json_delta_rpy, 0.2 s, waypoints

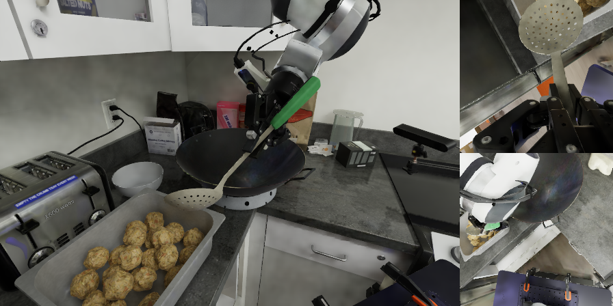R 367 157 306, -34 71 -62, -5 -67 -74, 17. Camera 47 362 492, 80 -39 -46, -44 -90 1

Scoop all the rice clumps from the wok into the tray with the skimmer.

{"arm": {"position": {"x": 1.8, "y": -49.6, "z": 9.1}, "rotation": {"roll": -4.5, "pitch": -5.5, "yaw": -2.3}, "grip": 0.00}}
